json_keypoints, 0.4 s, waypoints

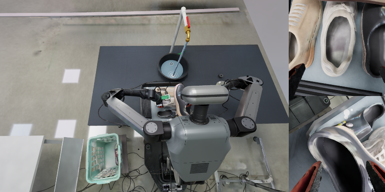R 188 -96 198, -11 41 -90, 56 78 29, 51. L 268 126 162, 11 -44 -89, -99 -6 -9, 91. Camera -67 288 1166, 36 -2 -93, -6 -100 0
{"right": {"points": [200.3, -145.6, 306.5, 167.8, -123.5, 187.7, 207.5, -68.4, 208.3]}, "left": {"points": [255.1, 178.4, 269.3, 213.1, 122.8, 156.9, 323.8, 129.4, 167.4]}}

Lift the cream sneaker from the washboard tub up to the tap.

{"right": {"points": [202.0, -150.0, 305.4, 185.9, -122.0, 184.6, 199.4, -61.6, 217.1]}, "left": {"points": [262.3, 170.0, 260.6, 220.5, 116.4, 147.1, 330.4, 110.2, 164.2]}}
